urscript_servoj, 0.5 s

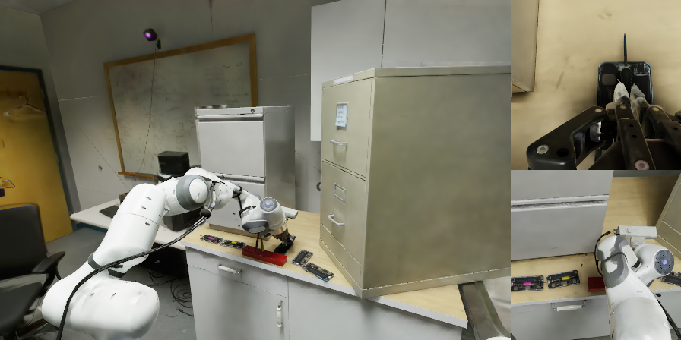R joints 22 48 -25 -89 71 161 125, 834 -5 24, 60 12 -79, 6 -99 -10, 11. Camera -193 -564 669, 80 56 -23, 57 -82 -4
servoj([0.3802, 0.8421, -0.4387, -1.5512, 1.2429, 2.8064, 2.1830])
rq_move(224)

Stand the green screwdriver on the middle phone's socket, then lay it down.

servoj([0.3779, 0.8249, -0.4374, -1.5657, 1.2261, 2.8020, 2.1897])
rq_move(255)
